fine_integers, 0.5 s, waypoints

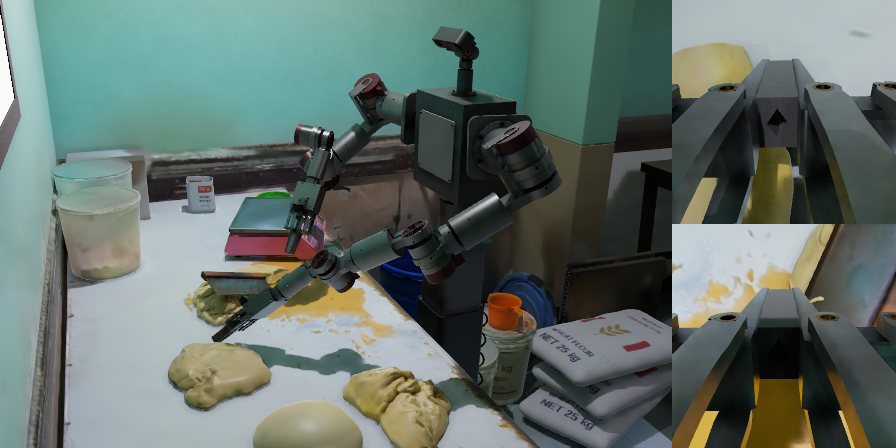R 435 -85 165, 46 39 -79, 64 -77 0, 0. L 689 106 26, 71 -31 -63, -64 -65 -41, 0. Camera 943 1674 907, -32 -88 -34, -94 35 0
43528,-8526,16523,-26142,-9483,-8856,0,68938,10623,2583,-24681,12840,-13171,0

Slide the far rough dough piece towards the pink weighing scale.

43529,-8525,16517,-26142,-9484,-8857,12,68897,10535,2356,-24654,12849,-13186,0
